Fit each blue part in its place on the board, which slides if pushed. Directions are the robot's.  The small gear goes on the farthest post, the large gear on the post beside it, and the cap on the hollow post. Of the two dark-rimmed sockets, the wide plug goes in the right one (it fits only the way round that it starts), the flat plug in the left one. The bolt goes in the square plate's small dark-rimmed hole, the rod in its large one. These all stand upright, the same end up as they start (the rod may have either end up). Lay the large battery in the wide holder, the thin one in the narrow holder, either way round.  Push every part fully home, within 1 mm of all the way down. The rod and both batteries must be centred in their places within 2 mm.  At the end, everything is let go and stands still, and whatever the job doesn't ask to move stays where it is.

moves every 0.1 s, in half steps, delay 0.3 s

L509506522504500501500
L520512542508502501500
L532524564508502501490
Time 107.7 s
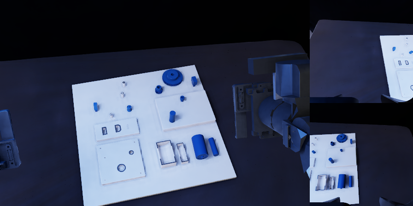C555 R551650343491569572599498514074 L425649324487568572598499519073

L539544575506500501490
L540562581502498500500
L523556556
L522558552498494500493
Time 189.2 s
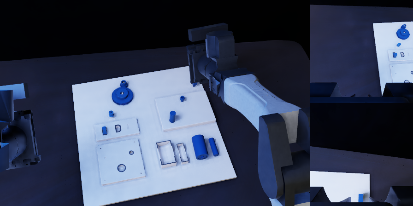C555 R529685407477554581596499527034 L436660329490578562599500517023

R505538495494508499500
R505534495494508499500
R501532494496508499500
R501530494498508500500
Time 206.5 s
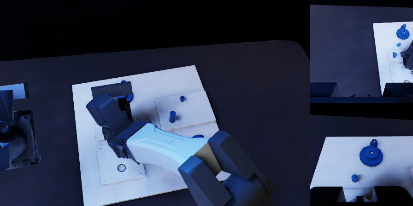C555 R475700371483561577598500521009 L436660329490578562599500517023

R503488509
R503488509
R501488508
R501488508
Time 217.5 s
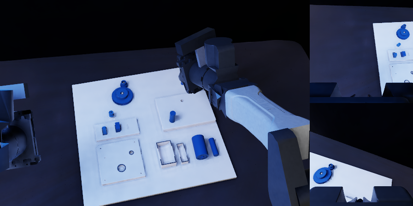C555 R516676394453547575584497554009 L436660329490578562599500517023

R460520410486498500492
R472506435492500501492
R470494436493500503492
R466490432493500503492
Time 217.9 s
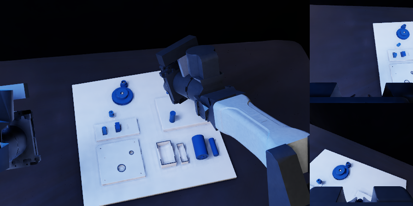C555 R506676384450550571580496559009 L436660329490578562599500517023

R458492420493500503492
R468490434493500503492
R466490436495500505492
R465490438495502505492
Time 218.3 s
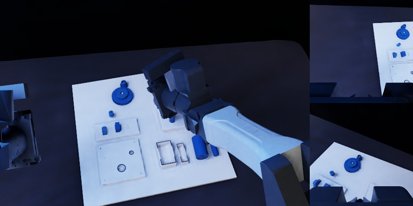C555 R500679375450553568579496561009 L436660329490578562599500517023

R459492429495500505492
R445498426497498506492
R442502430499498508492
R454502446498500510492
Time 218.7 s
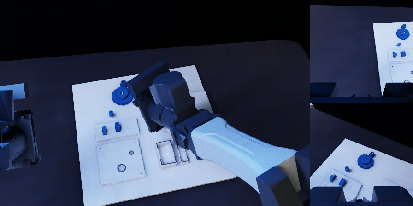C555 R492681366449555566577497563009 L436660329490578562599500517023

R481508467497504508492
R501514482495506505492
R510522485494506501492
R510520487494506501492
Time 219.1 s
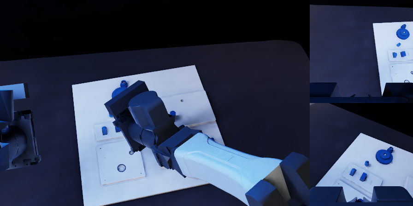C555 R483685355447558562574497567009 L436660329490578562599500517023

R508524485494504501492
R509530483492502501492
R509534479490502500492
R507534481490502500492
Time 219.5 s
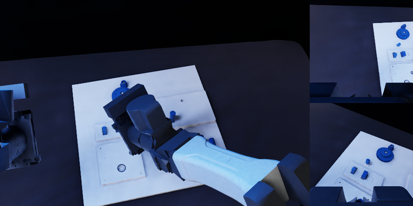C555 R483686354448559562576497565009 L436660329490578562599500517023

R505530483490502500492
R505534485492502501492
R505536485492502501492
R505536485492502501492
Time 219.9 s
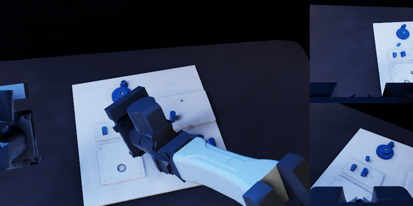C555 R484688353449560562576497565009 L436660329490578562599500517023

R502532486493500503492
R500524488
R498518489
R498516489
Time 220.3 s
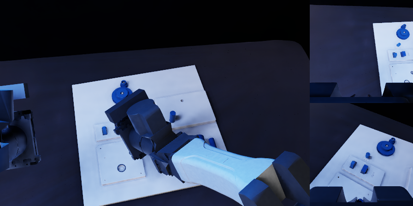C555 R484691353450562561576497565009 L436660329490578562599500517023

R498514489
R500516490
R500516488
R500514490
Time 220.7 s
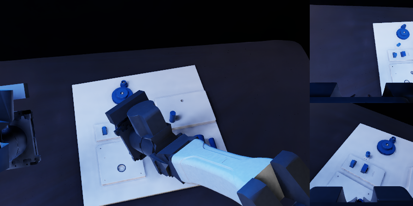C555 R484691353450562561576497565009 L436660329490578562599500517023

R497508493
R496502497
R496498499
R496498497
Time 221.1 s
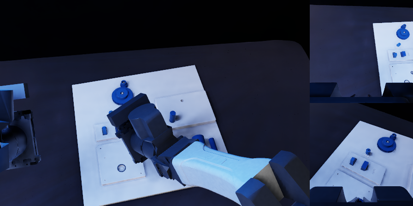C555 R485693352451563560577498564009 L436660329490578562599500517023

hold
hold
hold
hold
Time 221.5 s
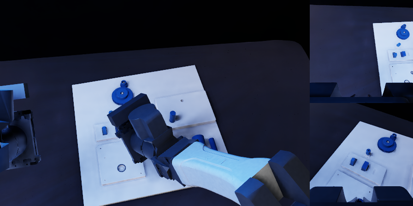C555 R485693352450562560577499564009 L436660329490578562599500517023

hold
R500504498504500503492
R501510496509498508492
R499510496509498508492
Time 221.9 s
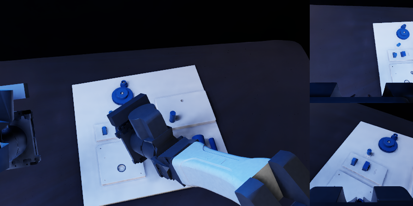C555 R484693352450562560576500564009 L436660329490578562599500517023

R496502501507498505492
R493496505506498503492
R495498503
R497502504
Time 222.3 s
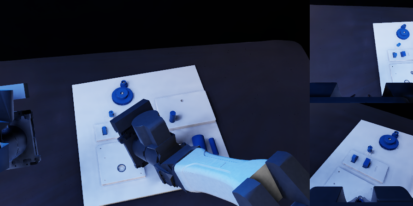C555 R485696351448560561576500565009 L436660329490578562599500517023

R498506502
R498506502
R500504502
hold
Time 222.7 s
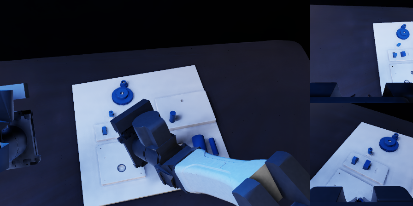C555 R485695351447558562576500565009 L436660329490578562599500517023

hold
R502504502
R503504505
R501504504
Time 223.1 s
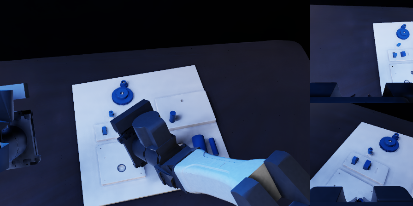C555 R484696351447558562576500565009 L436660329490578562599500517023

R501504506
R501504506
R501506506
R501506508
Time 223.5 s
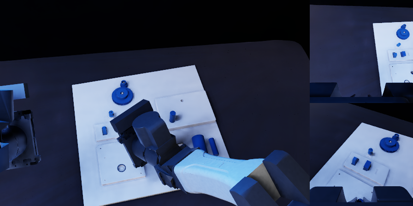C555 R484696351447558562576500565009 L436660329490578562599500517023

R501506508
R501506508
R499508506
R501508506
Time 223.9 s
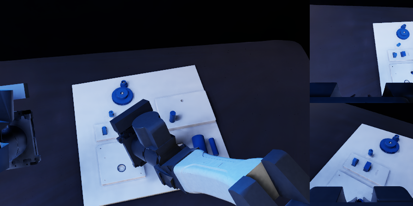C555 R484696352446557562576500565009 L436660329490578562599500517023

R501506506
R503506507
R501506504
R501506504
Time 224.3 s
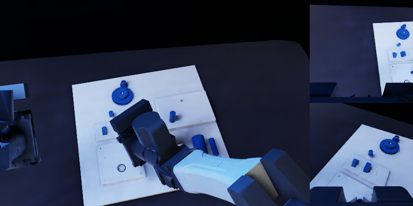C555 R483696352446556563576500565009 L436660329490578562599500517023

R502504502
hold
hold
hold
hold
